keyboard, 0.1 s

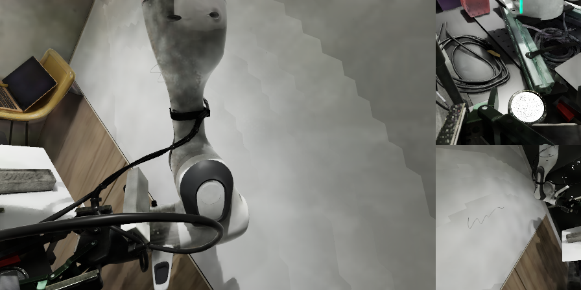R -100 368 257, -80 52 -30, -36 -1 93, 88. Camera 499, 16 25 96, 84 -54 0

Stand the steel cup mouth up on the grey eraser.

> w1
